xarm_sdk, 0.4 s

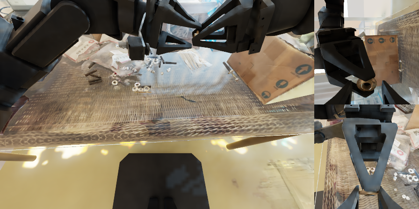R 446 -59 216, 17 89 -42, 98 -19 0, 23. L 451 -43 216, -18 -97 -18, 2 18 -98, 36. Base. Camera 219 26 332, 50 0 -86, 0 -100 0
right.set_servo_cartesian([446.4, -58.5, 216.1, 179.9, -65.2, 79.4])
right.set_gripper_position(192)
left.set_servo_cartesian([451.5, -43.1, 216.0, -100.3, -0.6, 169.8])
left.set_gripper_position(309)
base.move(0.0, 0.0, 0.0)

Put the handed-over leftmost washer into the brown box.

right.set_servo_cartesian([439.4, -83.1, 216.2, 181.9, -63.2, 77.5])
right.set_gripper_position(0)
left.set_servo_cartesian([463.7, -6.6, 217.8, -101.9, -2.1, 172.5])
left.set_gripper_position(322)
